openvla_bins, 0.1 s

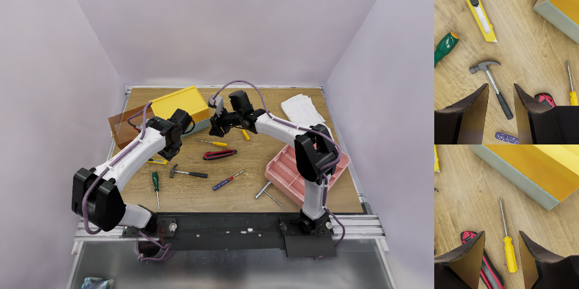R -20 -71 887, -81 5 58, 35 -75 56, 42. L -192 30 810, -40 14 91, 51 -79 35, 30. Camera 854, 0 -50 -87

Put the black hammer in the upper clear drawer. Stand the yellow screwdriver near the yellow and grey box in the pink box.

132 134 134 125 128 124 126 134 132 131 125 129 124 89
